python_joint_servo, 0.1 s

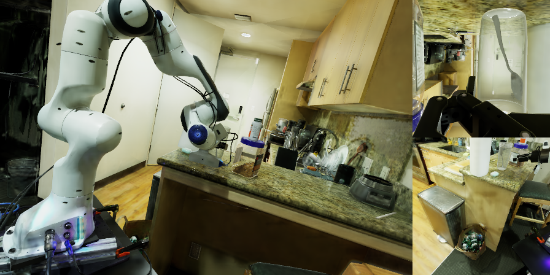R joints 25 -2 -33 -142 124 135 -148, 610 19 105, 84 48 -26, -50 87 1, 88. Camera -201 -675 341, 72 67 -19, 70 -69 22
arm.servo_j([0.435, -0.033, -0.582, -2.474, 2.157, 2.348, -2.577])
arm.gripper.move(0.088)

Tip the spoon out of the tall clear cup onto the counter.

arm.servo_j([0.458, 0.129, -0.557, -2.342, 2.219, 2.331, -2.549])
